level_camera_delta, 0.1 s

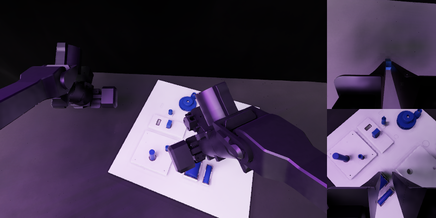R 92 454 207, -18 90 39, 91 0 41, 22. L -231 493 377, 1 89 46, 100 -1 0, 7. Camera 540, 0 82 58, 100 0 0

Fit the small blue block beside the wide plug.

R582482464495514498501 L500500500500500500496
